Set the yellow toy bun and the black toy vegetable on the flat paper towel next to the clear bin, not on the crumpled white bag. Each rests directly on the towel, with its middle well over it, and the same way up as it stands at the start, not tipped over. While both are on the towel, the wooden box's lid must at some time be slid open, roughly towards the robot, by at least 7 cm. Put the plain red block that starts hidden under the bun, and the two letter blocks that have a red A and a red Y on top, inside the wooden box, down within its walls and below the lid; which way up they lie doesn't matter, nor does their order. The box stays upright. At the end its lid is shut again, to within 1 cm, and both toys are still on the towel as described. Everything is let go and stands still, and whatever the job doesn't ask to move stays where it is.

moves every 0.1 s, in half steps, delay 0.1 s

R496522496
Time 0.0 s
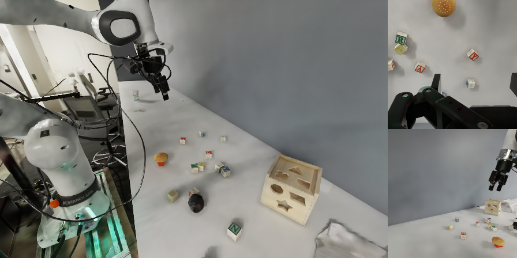C526 R466549422510597523446486583086e366484331

R493544495496500502500
R489568491494500503500
R487582489492500503500
R487588489490500503500
R487590489490500501500
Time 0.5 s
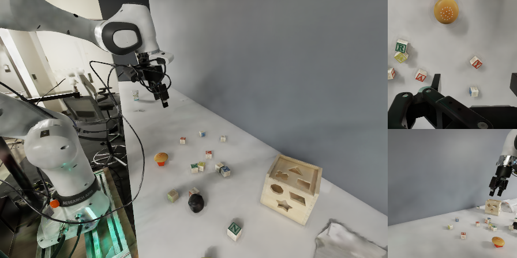C526 R465558420507598521446487583086e367484331

R487588489488500501500
R489588487488500501500
R489588485486500501500
R490588485486500501500
R490588485486502501500
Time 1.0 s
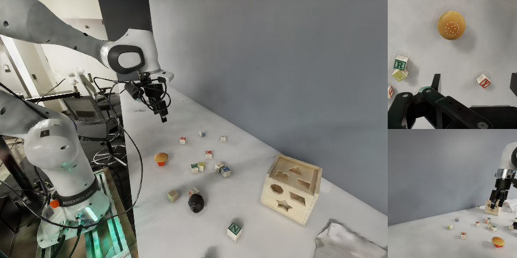C526 R461577418504599514446491583086e370482334

R492588485486502503500
R492588485486502503500
R492588485486502501500
R492588485486502501500
R494586484486502501500
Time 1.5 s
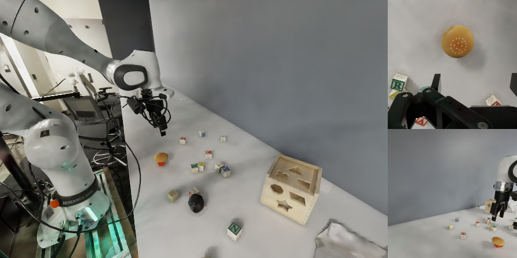C526 R458592416501600508446494584086e375479339

R499562488490502501500
R501554488490502499500
R503546490492502499500
R503542488494502499500
R503538488494502499500
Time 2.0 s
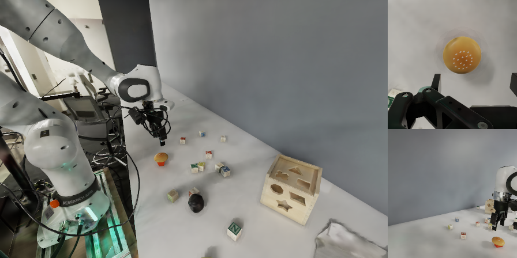C526 R456604415499600502446497584086e382476345

R505526489494502499500
R505522489
R505518491
R505520491
R505520489
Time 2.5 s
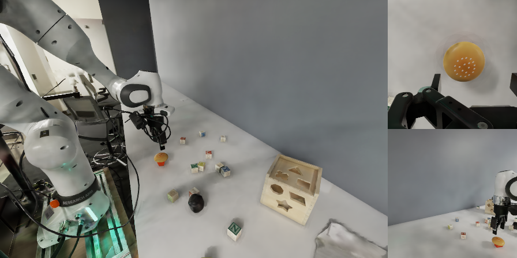C526 R456609414498600501446498584086e386476348

R505520489
R505518489
R505512491
R505508491
R507504493
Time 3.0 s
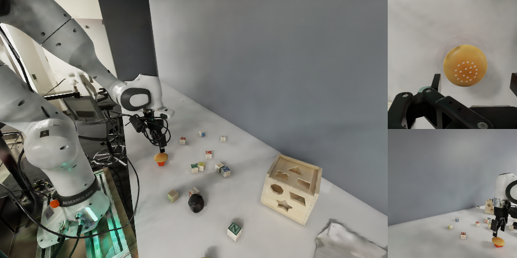C526 R455612414498600501446498584086e387475349

R507500493
R507500493
R507500493
R505500493
R504500496
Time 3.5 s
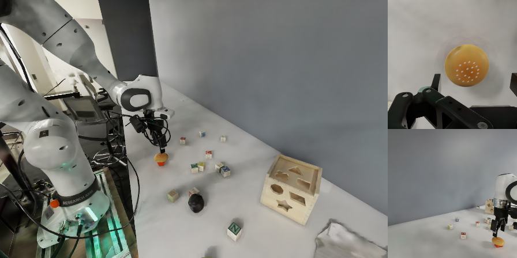C526 R456612413499600500446499584086e387475350

hold
hold
hold
hold
R502518500
R504538500
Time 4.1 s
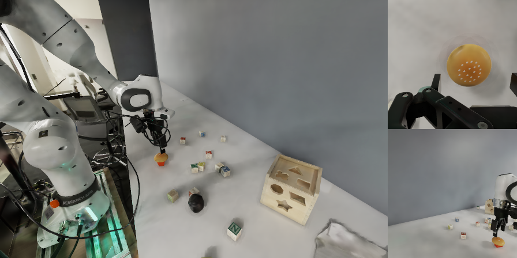C526 R456612413500600500447500585086e388475351

R504558500
R502572500
R500568502
R500562504
R502540504
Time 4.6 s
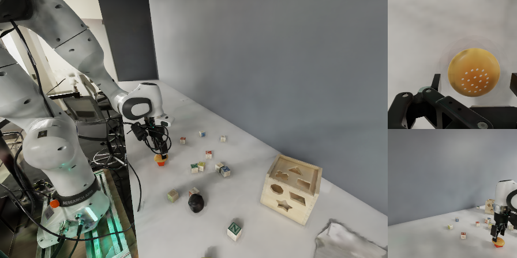C526 R456622413501600500446500584086e395475356

R502524504
R504510504
R505502506
R505498506500500500460
R505498506500500500460
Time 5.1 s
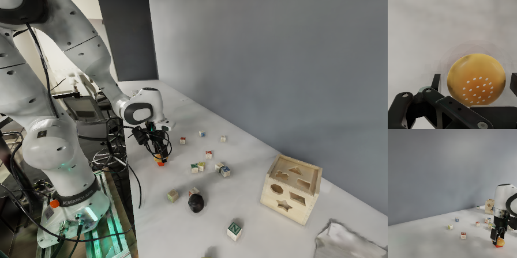C526 R456625412500600500446500584084e399475359

R505498506500500500460
R504498504500500500460
R502500502500500500460
R500500500500500500460
R508478495500502500460
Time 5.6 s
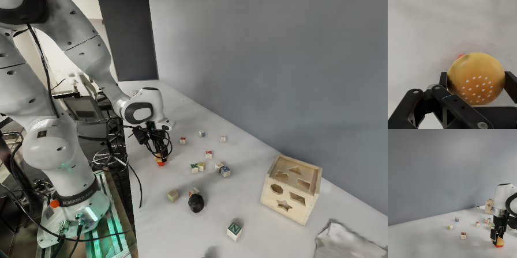C526 R457625413500600500446500584072e399475359

R513456491
R534446475500504502490
R550442459500508500490
R565448443500508500490
R572460433500508502490
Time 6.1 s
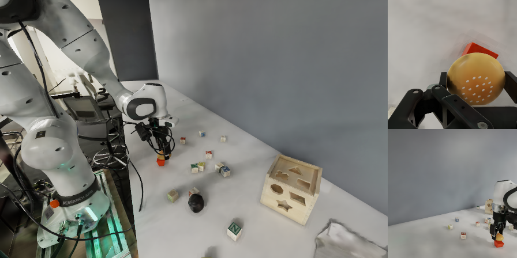C526 R462620411501600500450500587072e397475357

R572468433500508502490
R572474433500510502490
R570476437500510502490
R568480439500510504490
R570482439500510504490
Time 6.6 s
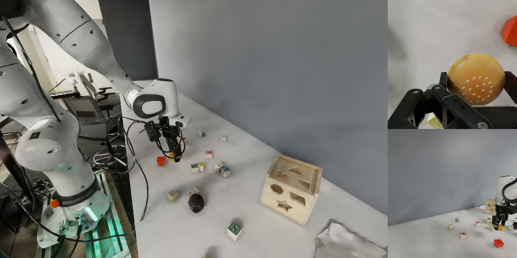C526 R478614398502600500459501591072e397475355

R572484439500512504490
R572486439500512504490
R572488439501512506490
R572488439501512506490
R572488439501512506490
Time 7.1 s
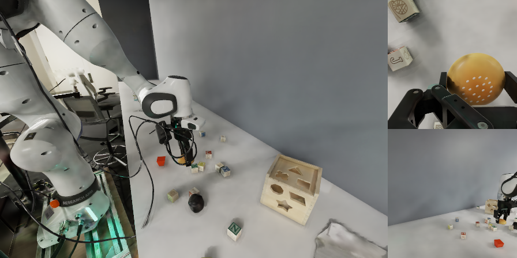C526 R491611388502600500469500595072e402475354

R572488439500512504490
R570488437498512504490
R570488437498514504490
R570488437501514506490
R570488437501514506490
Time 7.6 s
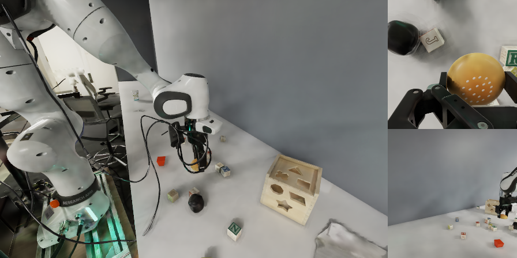C526 R506608374502600500482501598072e409476355

R570488439501514506490
R571488441502514504490
R571488441502514504490
R571488441503516506490
R571488443505516506490
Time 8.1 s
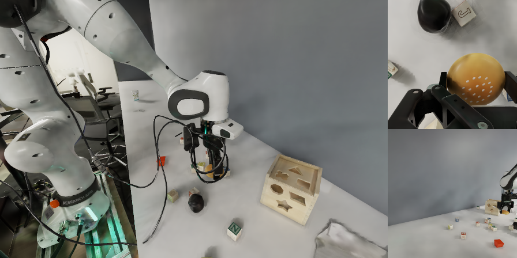C526 R519605361502600498493502600072e417478355

R571488445505516506490
R571488445505516506490
R571488445504516504490
R573488445506516503490
R571490445506516503490
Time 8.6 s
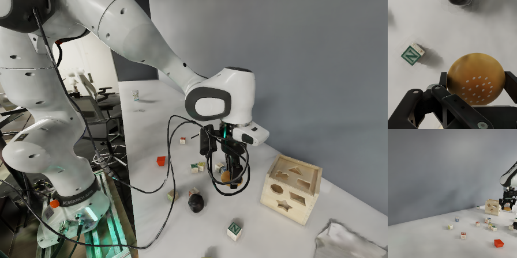C526 R532602348502600497506502600072e426481354

R571490445506514503490
R573488445506514503490
R573488445506512503490
R573488445506512503490
R575488443506512503490
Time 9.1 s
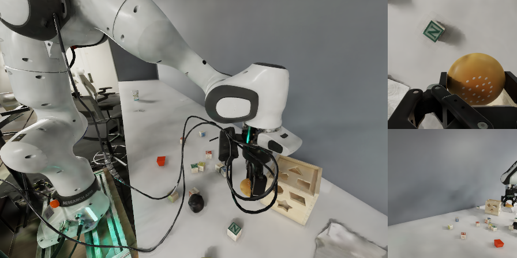C526 R545600335502600498518502598072e436485353

R575490443506512503490
R575488443506510503490
R577488442506508503490
R575488445506508503490
R559492464506504501490
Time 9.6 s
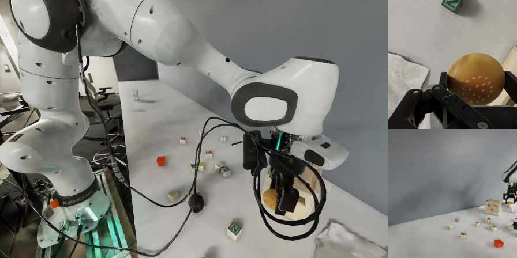C526 R555597323501600498527502596072e445491351

R553494471
R546496479506500501490
R542494482
R539492484
R535494487506498501490
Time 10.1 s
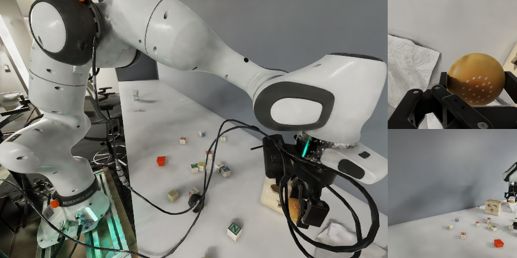C526 R563596314500600498532502595072e452497349

R531494493506498501490
R528496497506496501490
R522496502506496501490
R520496502506496499490
R520496502506494499490
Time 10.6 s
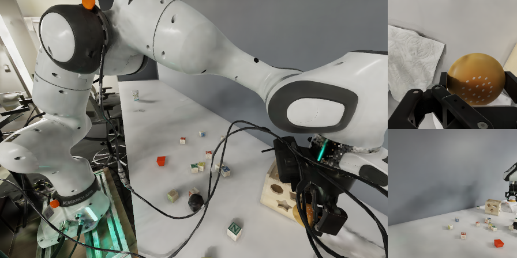C526 R567595310500600498533502594072e456501347

R518494502506494499490
R515496507506494501490
R513496511506494501490
R509498513506494501490
R510498515506494499490
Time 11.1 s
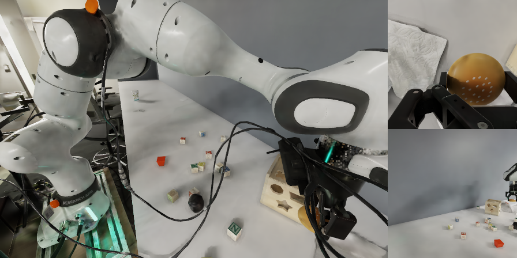C526 R568595309500600498533502594072e457502346

R508498515506494499490
R506498516506494499490
R505496512504494500490
R503498510
R503498506
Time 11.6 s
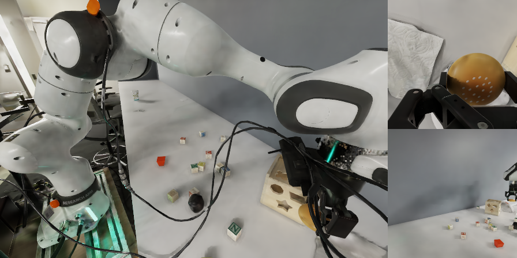C526 R569595310500600500531500595072e457503346

R500500504
hold
hold
hold
hold
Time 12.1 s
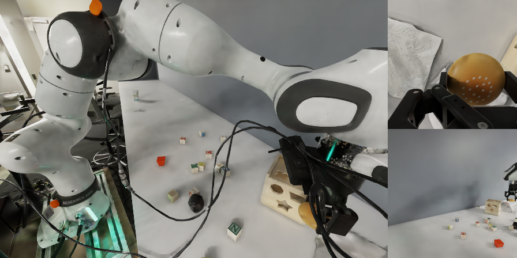C526 R569595310500600500530500595072e458503347

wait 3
R488514483500510500490
R479526466500522500490
R467540447500536500490
R462550437500548500490
R461554433500554498490
R462552435500558496490
R464550441500558496490
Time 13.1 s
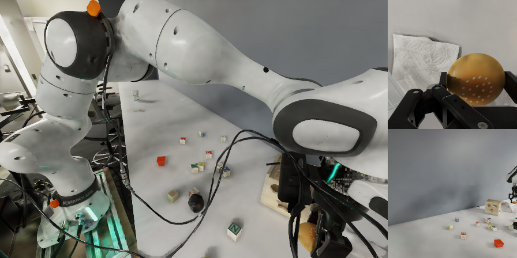C526 R563602299498600500553501585072e458504345

R465546445500558496490
R465546447500560496490
R465546445500560496490
R465548445500560498490
R464552443500560498490
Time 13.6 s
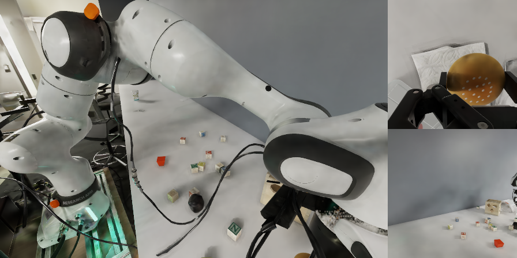C526 R557610288498600500579501561072e459505343

R467560445500560498490
R469566447500556496490
R476554462500542496490
R481552474500534496490
R488548483500526498490
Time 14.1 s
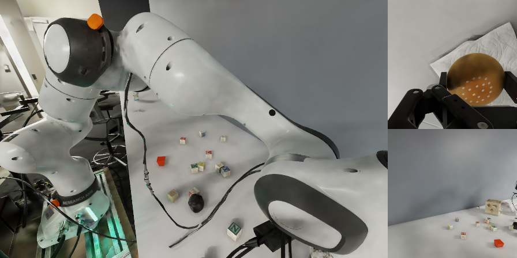C526 R552620279499600501593501537072e461508340

R491546487498524498490
R491544487498520498490
R493540489498516498490
R493534493500510496490
R495528494500508496490
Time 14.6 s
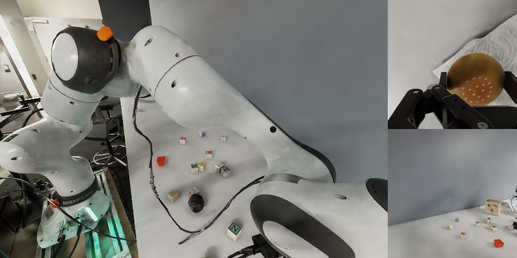C526 R550627277498600500596502528072e463511340

R496524496500506496490
R496524498500506496490
R496524500500506498490
R496520500502506498490
R498514500
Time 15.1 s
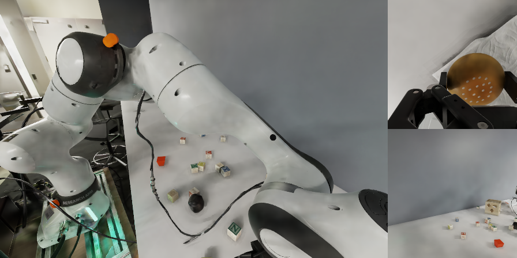C526 R550631277498600500596502527072e464513340

R500508500502504496490
R502504500502504496490
R502504500500504496490
R502504500502504496515
R500504502502504496515
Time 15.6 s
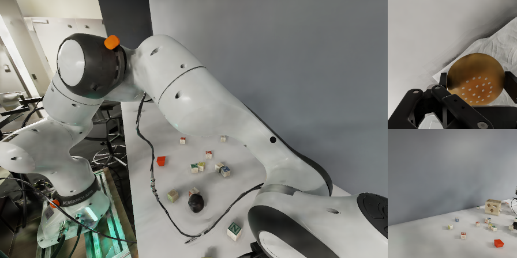C526 R550632276499600500596501526072e464514339

R496502502502504498515
R496500504500502498509
R494498505
R495496507
R495494507
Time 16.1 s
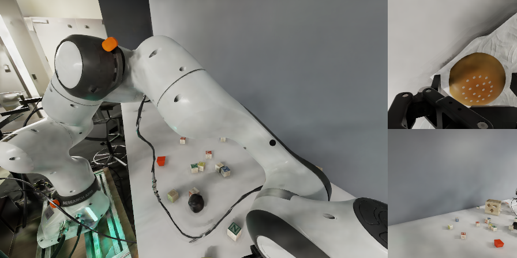C526 R550633276500600500597500525086e464514338

R494492505
R496494502
R498496500
hold
hold
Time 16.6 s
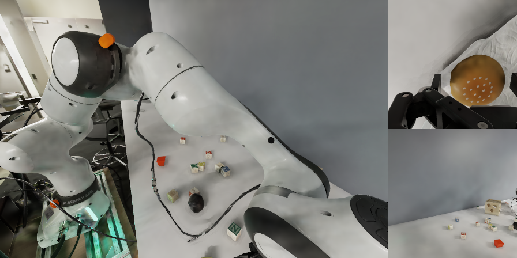C526 R550632277501600501597499525086e463512339

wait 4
R500502496
R500502496
R500476496
R500452498
R493428509
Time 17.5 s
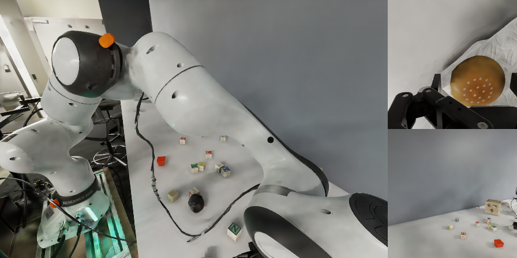C526 R550631277500600500597500526086e463512339

R482412524
R465418550504498504495
R448432569504498504495
R436452583504496504500
R426468590
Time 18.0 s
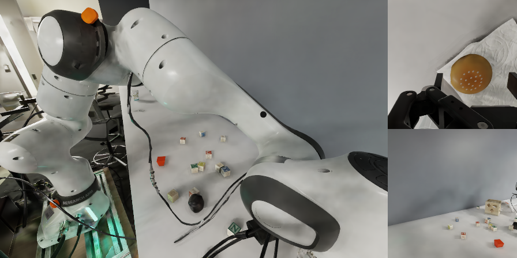C526 R547618283500600499596500528081e456503343

R424478590502496502500
R426484588
R426484586502496498500
R428482583502496498500
R430480583502496498500
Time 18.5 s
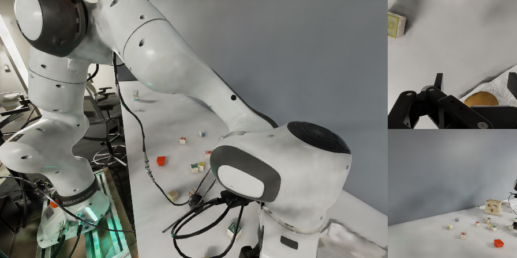C526 R536617298499600499595502531081e446492349

R430480583502496498500
R432478583502496498500
R433480581502496498500
R433478581502496496500
R435478579502496496500
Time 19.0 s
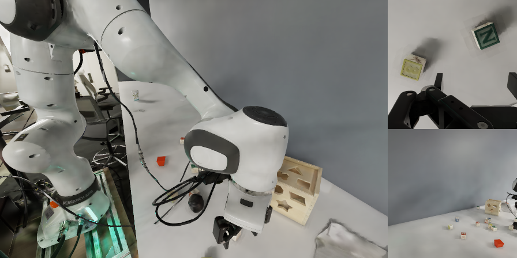C526 R525615314498600499594502535081e435485351

R435478579504496496500
R435478579504496496500
R437478578504496496500
R437476578
R439476580502498496500
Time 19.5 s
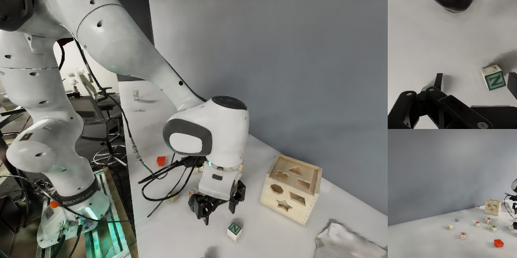C526 R515614327498600499592502539081e423479351

R443476580502498496500
R459478558
R465480550
R470482541504500496500
R473484537
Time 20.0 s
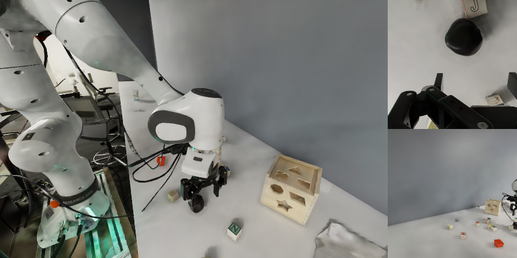C526 R505613340498600499591502542081e412476349

R477484534
R486484523
R492484519
R493486515
R493486515
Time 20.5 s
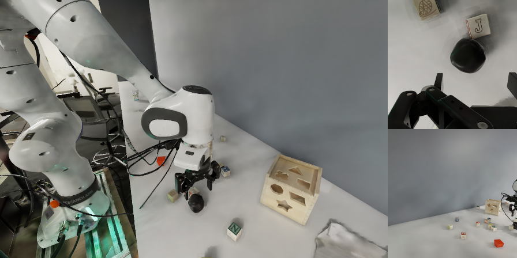C526 R501612345499600500591501542081e407476348

R494488517
R494488517
R494486517
R497486512
R501486508
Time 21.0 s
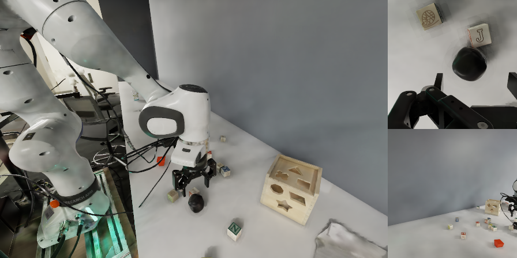C526 R499612348499600500591501542081e405475347

R502488504
R504488500
R504490500
R502494498
hold
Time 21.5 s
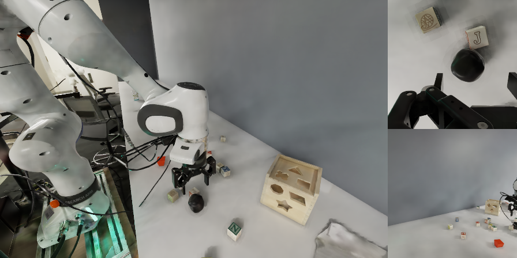C526 R499610349500600500591500541081e404475347

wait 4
R499518494
R499536490
R499554490
R503568490
R505576493
